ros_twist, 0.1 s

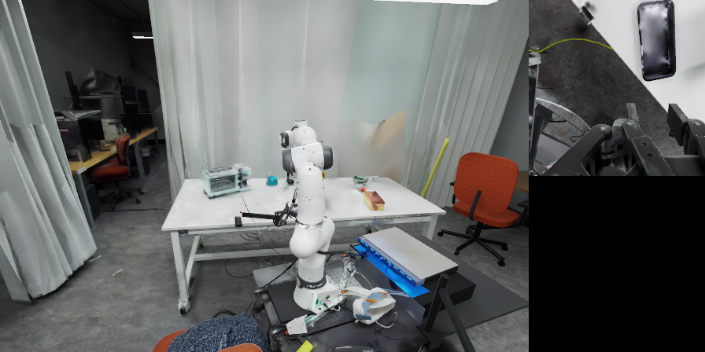R 237 602 413, 17 18 -97, 77 59 25, 35. Camera -458 -783 926, 28 90 -34, 95 -30 0

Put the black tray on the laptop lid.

twist: {linear: {x: 0.006, y: 0.074, z: -0.108}, angular: {x: 0.01, y: 0.01, z: 0.03}}
gripper: {position: 0.034}
